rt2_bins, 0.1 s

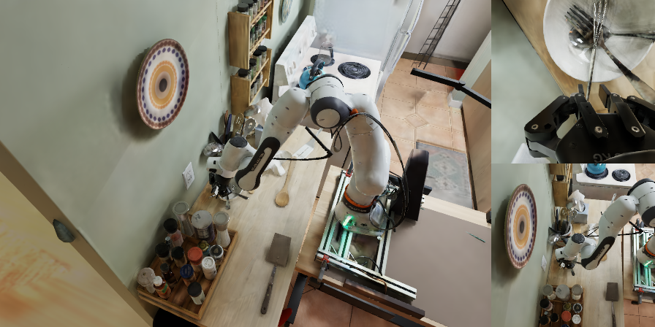R 586 173 76, 28 16 -95, -90 40 -20, 32. Camera 134 843 1193, 27 -60 -75, -91 -42 0

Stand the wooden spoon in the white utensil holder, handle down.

0 125 126 135 128 128 128 163
